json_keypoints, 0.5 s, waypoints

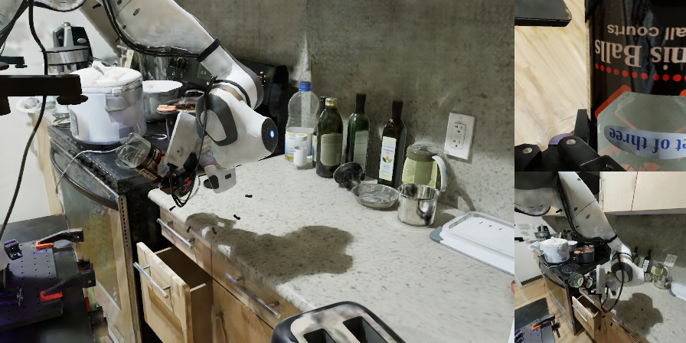R 417 95 589, -51 76 -40, 49 64 60, 74. Camera 162 -957 996, 42 83 -36, 89 -45 -1
{"arm": {"points": [477.2, 3.0, 637.1, 393.7, 64.6, 560.7, 439.5, 124.6, 616.9]}}

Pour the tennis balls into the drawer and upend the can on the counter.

{"arm": {"points": [593.3, 8.5, 610.7, 548.6, 120.0, 584.1, 597.3, 131.3, 604.8]}}
